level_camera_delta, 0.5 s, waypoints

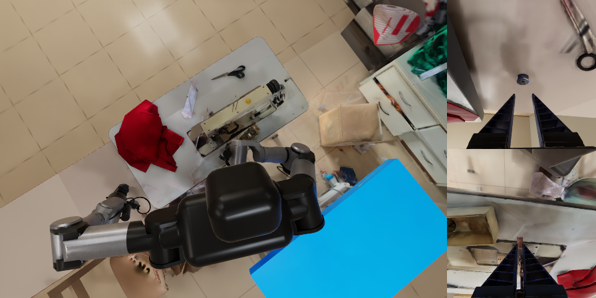R 23 1080 116, -10 99 13, -74 1 -67, 11. L -565 1130 -99, -33 91 25, -60 0 -80, 35. Camera 1131, 1 99 11, 100 -1 0

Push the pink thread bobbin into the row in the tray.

R590469545509498491496 L500500500500500500499
